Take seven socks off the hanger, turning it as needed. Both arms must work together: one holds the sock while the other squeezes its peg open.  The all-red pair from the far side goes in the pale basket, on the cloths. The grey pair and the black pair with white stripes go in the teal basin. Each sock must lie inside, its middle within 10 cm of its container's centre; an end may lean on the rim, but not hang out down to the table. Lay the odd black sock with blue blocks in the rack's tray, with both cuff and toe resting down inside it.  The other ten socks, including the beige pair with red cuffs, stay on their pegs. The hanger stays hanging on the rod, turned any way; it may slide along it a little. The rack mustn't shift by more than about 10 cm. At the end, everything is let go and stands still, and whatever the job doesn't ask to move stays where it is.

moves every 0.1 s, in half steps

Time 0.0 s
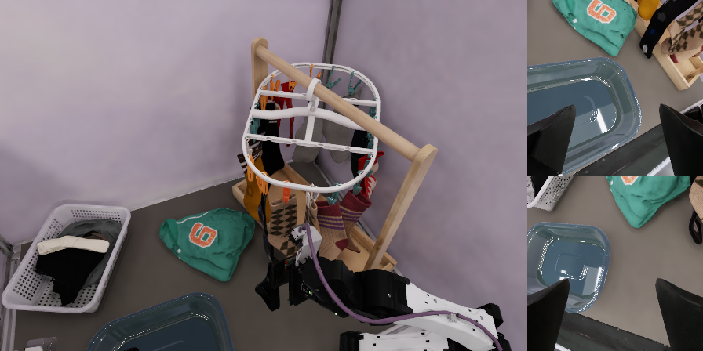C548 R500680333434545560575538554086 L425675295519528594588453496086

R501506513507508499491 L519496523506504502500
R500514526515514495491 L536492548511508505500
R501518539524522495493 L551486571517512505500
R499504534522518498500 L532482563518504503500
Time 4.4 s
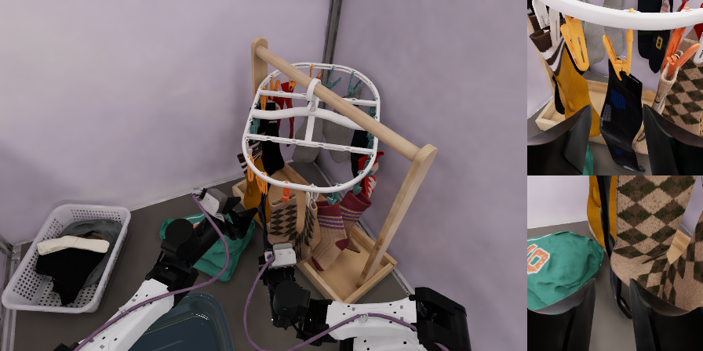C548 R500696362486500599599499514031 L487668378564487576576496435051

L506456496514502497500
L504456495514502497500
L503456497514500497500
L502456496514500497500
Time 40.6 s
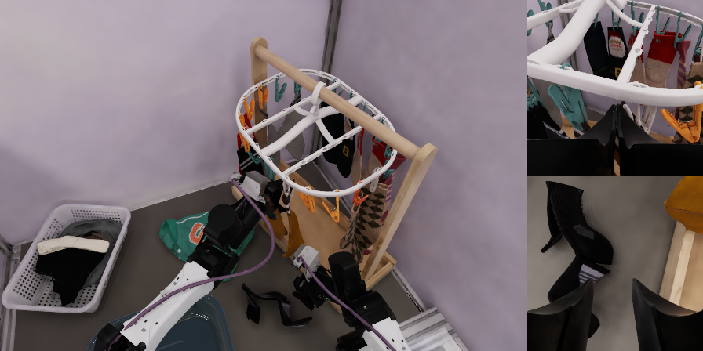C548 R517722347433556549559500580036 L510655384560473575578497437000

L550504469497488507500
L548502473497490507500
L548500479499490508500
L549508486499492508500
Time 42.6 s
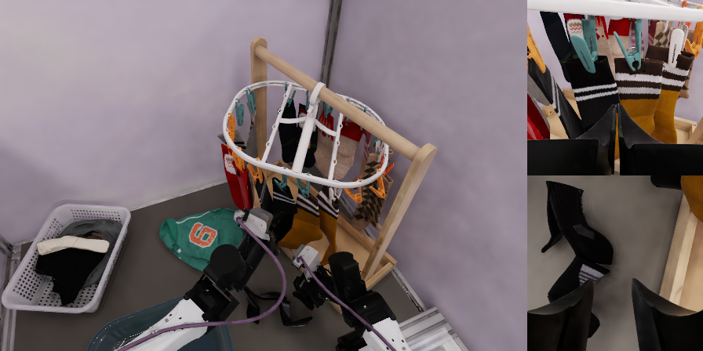C548 R517722347433556549559500580036 L506661366552479583584497446000

L444506483506518492500
L433516474503522493500
L446506478505520493500
L442504482506518492514
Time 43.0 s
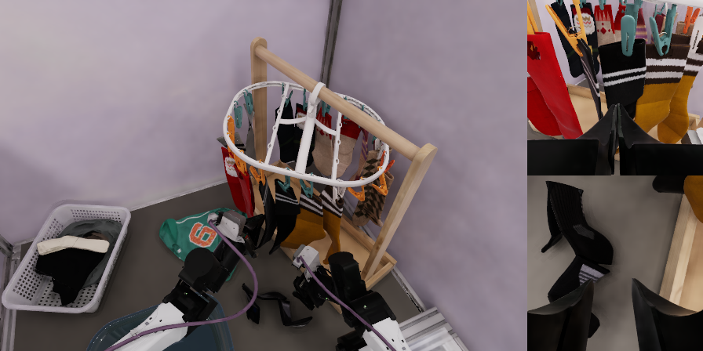C548 R517722347433556549559500580036 L495664366554478581582495444000

L446510479506522492506
L438528478503524493506
L452524480502522494500
L453526489503520493513
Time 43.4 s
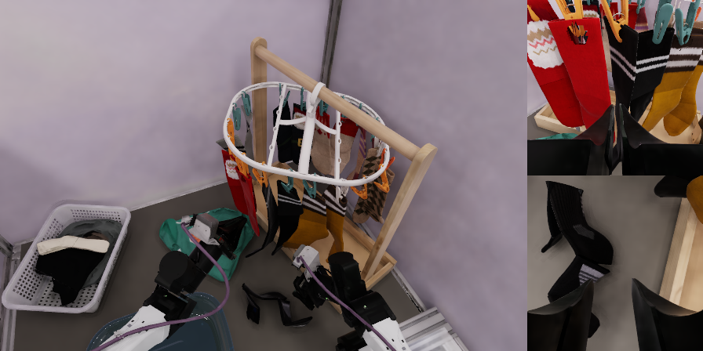C548 R517722347433556549559500580036 L483668366556476579580491440005

L459530489504524491513
L456542492503526493509
L462540493502522494500
L470542498502520494520
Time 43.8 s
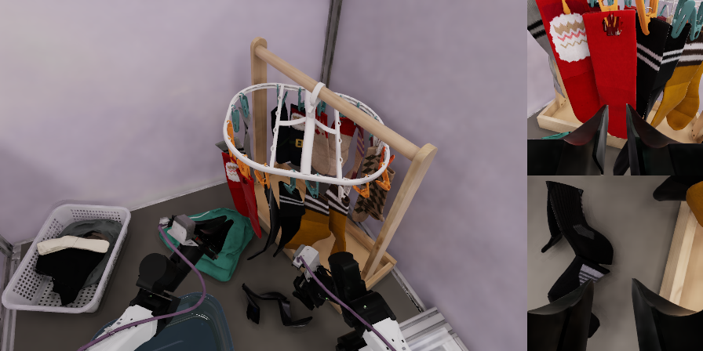C548 R517722347433556549559500580036 L473670368559471575576489436019

L488550497500520496520
L496562500496522498515
L496570505493518501500
L493566506493516501500
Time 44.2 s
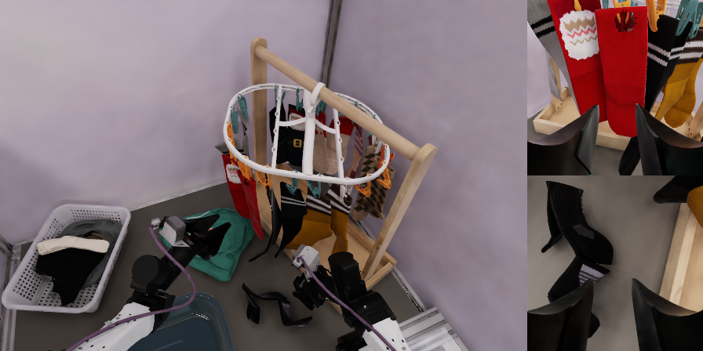C548 R517722347433556549559500580036 L470673369562468571572488431036

L497558501495514502500
L501556498495512502500
L500556500493512501500
L497556501492510503500
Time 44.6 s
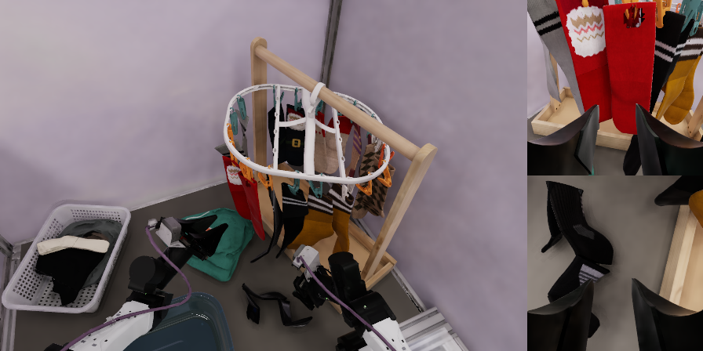C548 R517722347433556549559500580036 L469675369564466569569488429036

L497558503492510503500
L499556502492508503500
L504552500492508503500
L508550497490508504500
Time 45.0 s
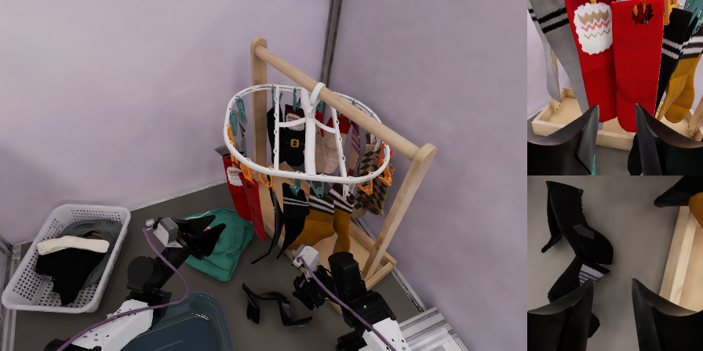C548 R517722347433556549559500580036 L467676370565465568568487428036

L508548497490506504500
L507548499490506504500
L505548498490506504500
L504544500491504505500
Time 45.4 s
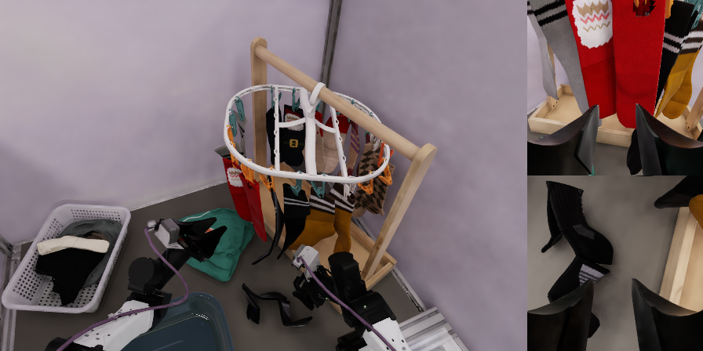C548 R517722347433556549559500580036 L468679370566467567567486427036

L504532500494504504500
L503512499
hold
hold
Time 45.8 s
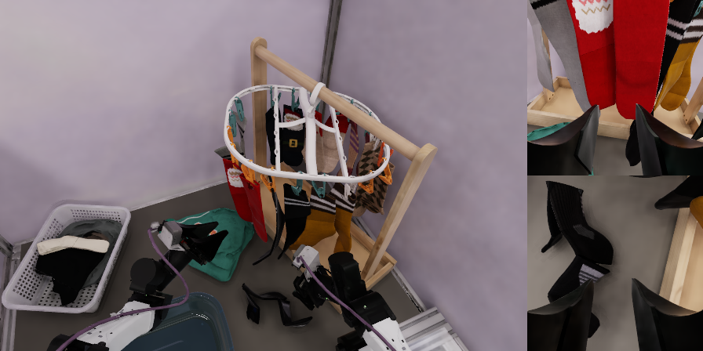C548 R517722347433556549559500580036 L469682369568469567566485426036

L497496501
L497496501
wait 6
L523498481500488500500
L546498463500478500500
L546498463500474500500
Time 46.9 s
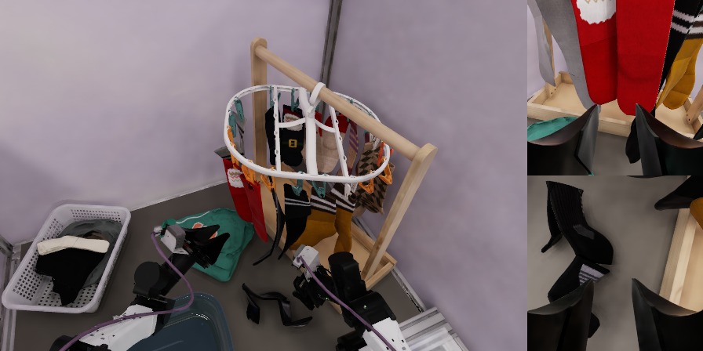C548 R517722347433556549559500580036 L471685367565471570569484430036

L558482450504470500500
L550474454506462500500
L530480465504462500500
L533486464502462501500
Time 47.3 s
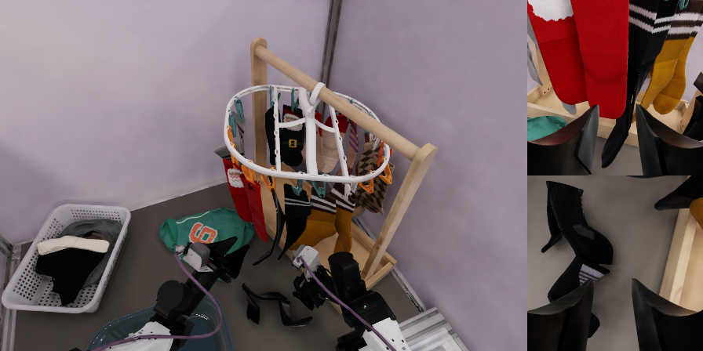C548 R517722347433556549559500580036 L483684359558470576576485437036

L526488470502462501500
L524490469502462501500
L515488474502470501500
L507486477502474501500
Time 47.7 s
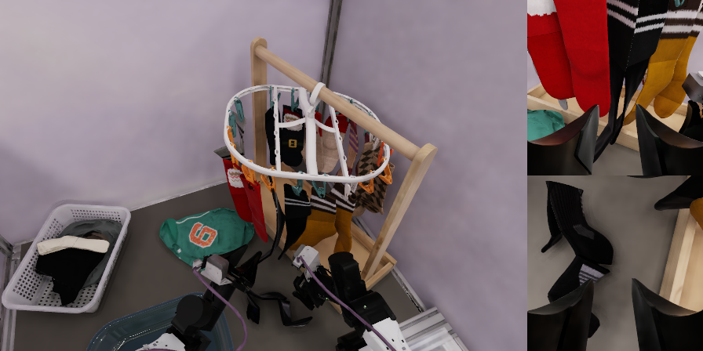C548 R517722347433556549559500580036 L489685355548470583583486446036

L501486483502474501500
L507486479502478501500
L513486475504482500500
L511484479504486500500
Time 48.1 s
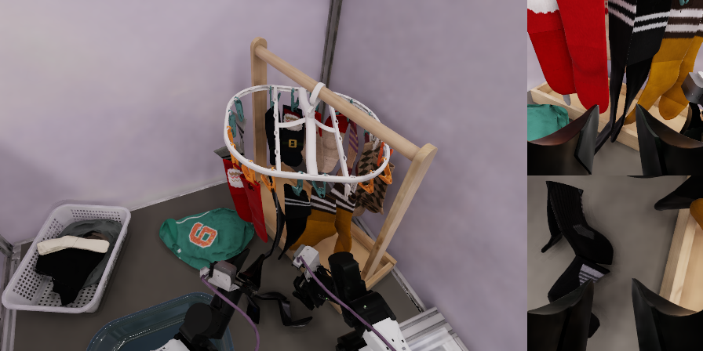C548 R517722347433556549559500580036 L491685352541471586588487454036

L507484483504486500500
L509488484503488499500
L513488484503488499500
L515488485503490499500
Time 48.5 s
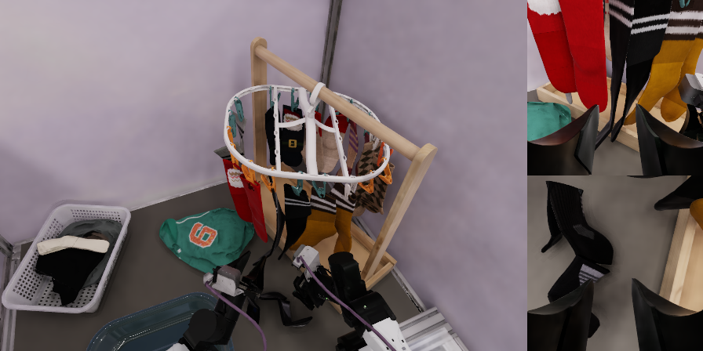C548 R517722347433556549559500580036 L492684350537471588590487458036

L511488489503492499500
L509490495503494499500
L507490499
L510490498
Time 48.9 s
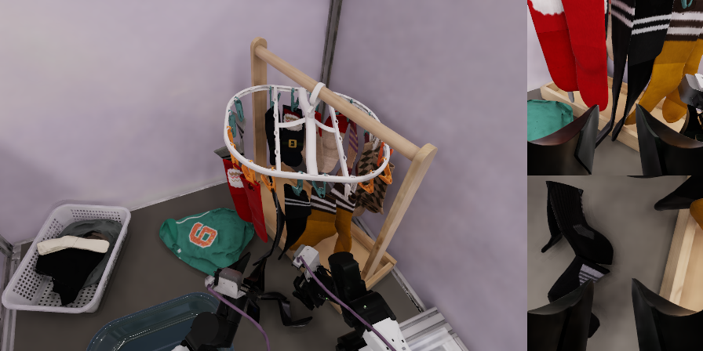C548 R517722347433556549559500580036 L492684350534471589591487461036

L510490496
L513488495
L512488496
L508488497
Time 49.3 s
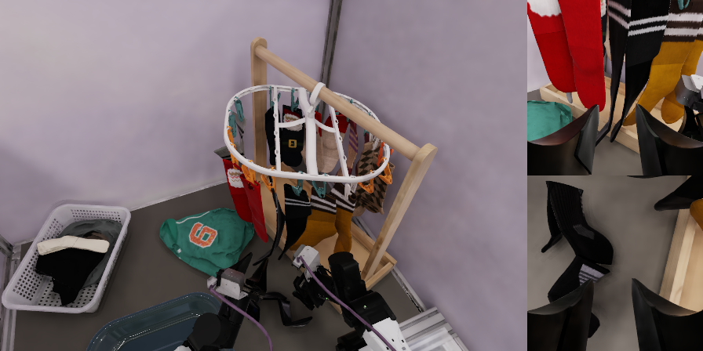C548 R517722347433556549559500580036 L493683349534470589591487461036

L503492499
hold
hold
hold
L513502527500496500500
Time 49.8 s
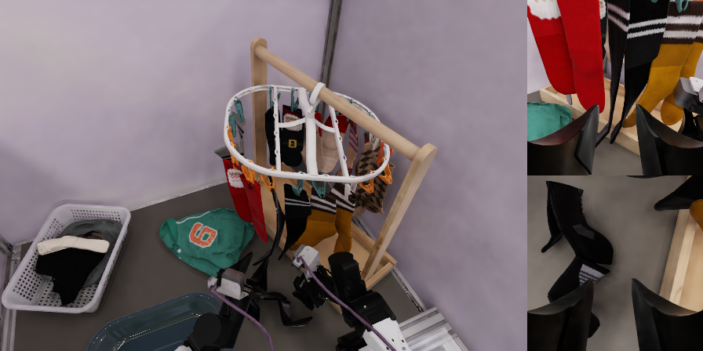C548 R517722347433556549559500580036 L493683349533469589591487461036

L527504555500492500500
L527506555499492502500
L525518565498488504496
L520522571496486505500
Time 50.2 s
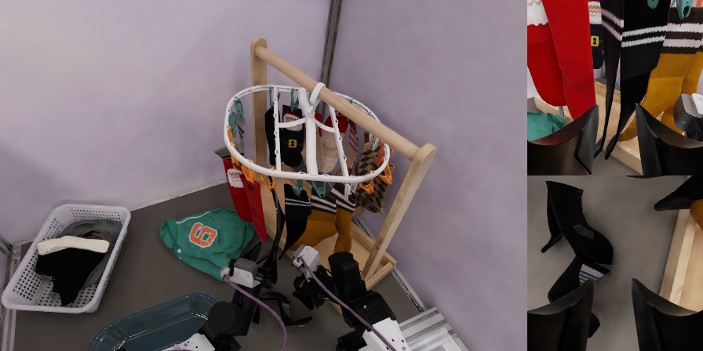C548 R517722347433556549559500580036 L500682357530467589592486463035

L514518564496486505500
R507470503507510505500 L512520564493488506500
R516440504514518512500 L503520564492490508500
R517432505516520513500 L501512561495492507500
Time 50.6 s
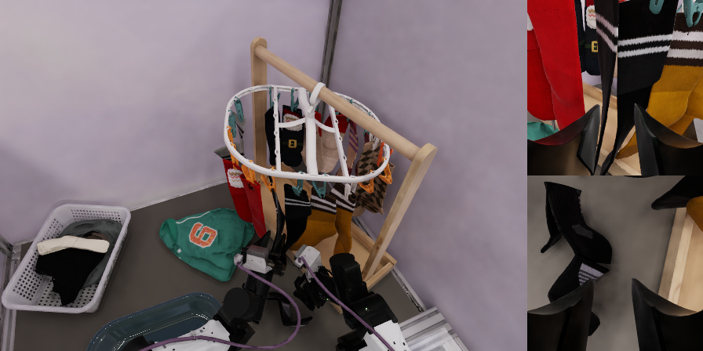C548 R518720347434553553562499578036 L504681365526465590593485467033

R520408510521524517500 L500516563492494508500
R521400513522526520500 L501520561492496510500
R520416510516526518500 L502518553492496510500
R522412509518528520500 L503516555492498508500
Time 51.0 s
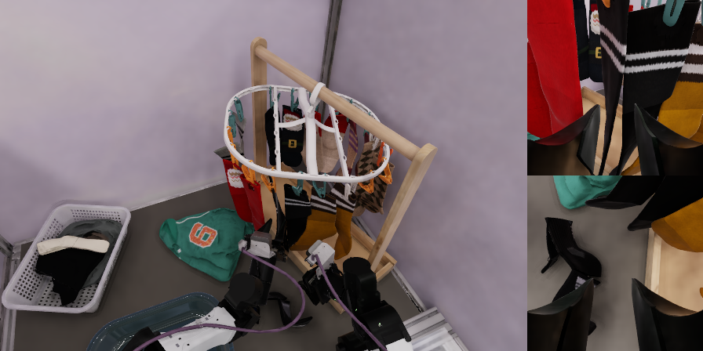C548 R521708348436540566570496571036 L505679372523465591594485470033

R524406510519528521500 L505518556492500510500
R522414509518526520500 L506518552492500508500
R524404510519528521505 L502522538492502508467
R526400511523530523506 L499526523491502507467
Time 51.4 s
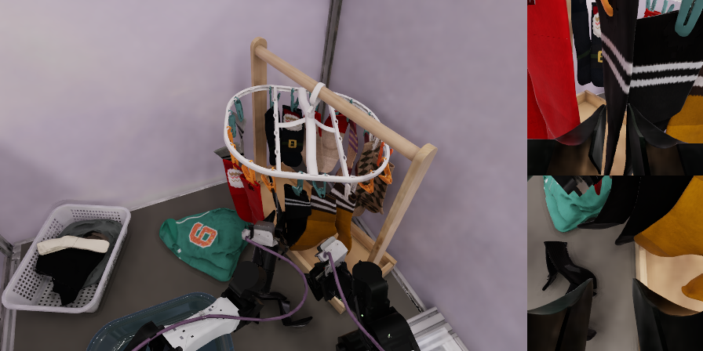C548 R524698349442530575578496562039 L506678378522465591595486472012

R523404512521528522500 L498526514491504507480
R515394515526528522500 L499524513492504508500
R510384522529532523500 L499522513493504506500
R509392525528530522500 L497520512493504506500
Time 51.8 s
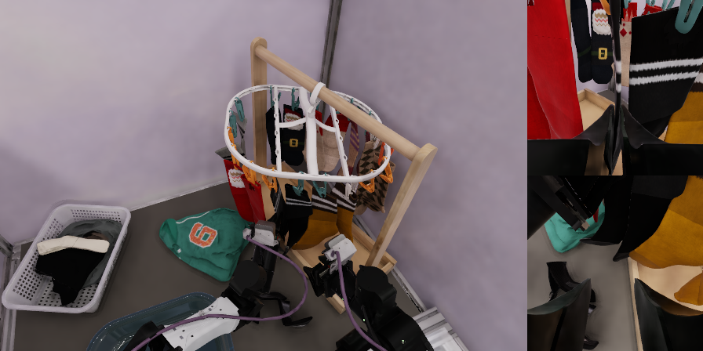C548 R523687348443519580581496558041 L506679378524467591595487471004

R505388539529540525500 L500526515490514498497
R508388553527552524500 L504530517489522491497
R507402546523544523500 L505526513489522489497
R496400546523544523500 L509528510489528485497
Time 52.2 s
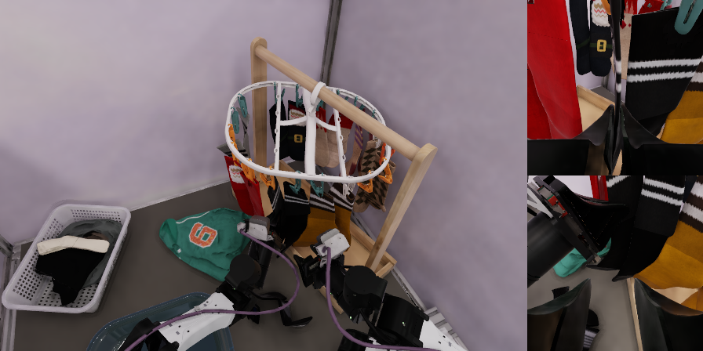C548 R519678352451510586586494550041 L506681381529468590592482464004

R502398553525548523500 L517534507488534482497
R484392550527544524505 L521540507487540479497
R466392544526536522505 L522548509485542479497
R470396541526534522500 L522550509485542479497
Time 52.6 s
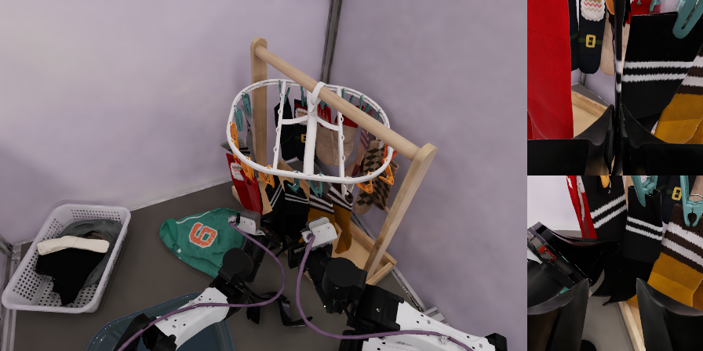C548 R513670359466500594594494534046 L507683383541468586582472451004

R476398536524530521500 L521548507486538481497
R484406528521526522500 L521538502487534484497
R496422516518518520500 L519526497490524487497
R498432510515514517500 L516520494492516492497
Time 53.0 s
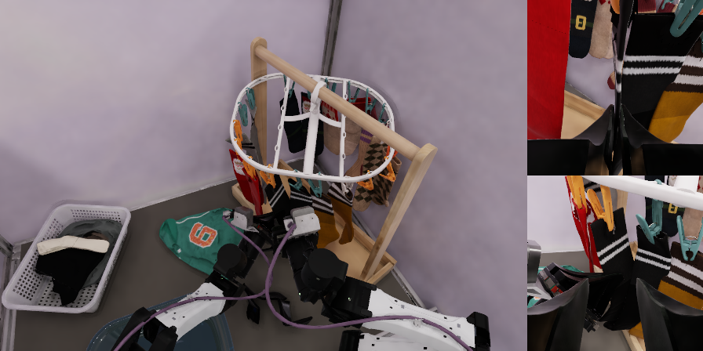C548 R508662364477492597597494523046 L508686385550468581572463441004

R498440506514510514500 L513522495495508496497
R492446508510510513500 L507522499496504498497
R491452507509508510500 L504522500
R491456505510506508500 L504522502
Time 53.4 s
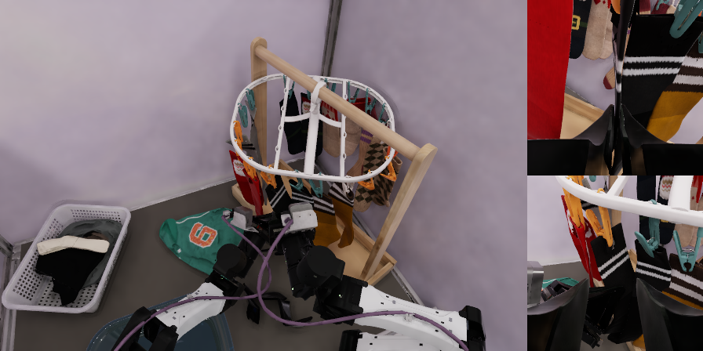C548 R507659366482488598598496518046 L509686384551467580570462440004

R492458503508506508500 L504522502
R492456503509506510500 L501522503
R490458502508504508500 L501520503
R493466501506502507500 L501520503494500504497
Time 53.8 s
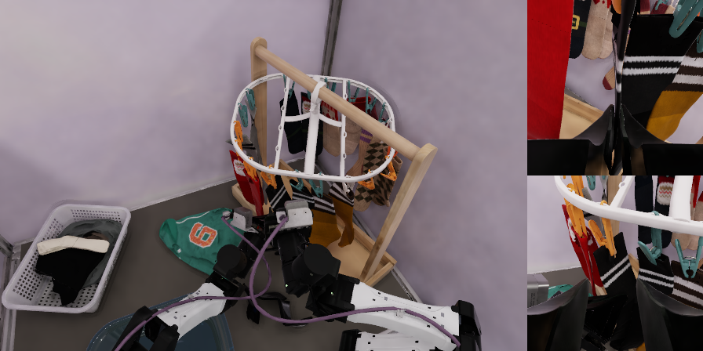C548 R505656367485486598599497515046 L509686384551467579570461439004

R499468497504502506500 L501518503494500504497
R502470496504500506500 L501518503494500504497
R500474496504500506500 L501518503494500504497
R497478497 L501516503
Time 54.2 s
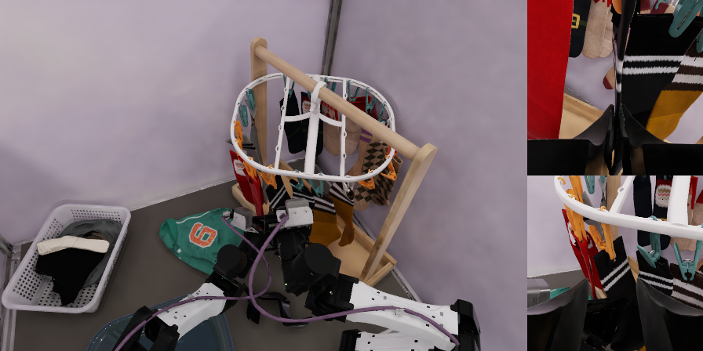C548 R506655367486485598599498514046 L509686384551467580570461439004

R497480497 L502516501
R497482497 L500514500
R499488497 L500512500
R501494498 L500508500
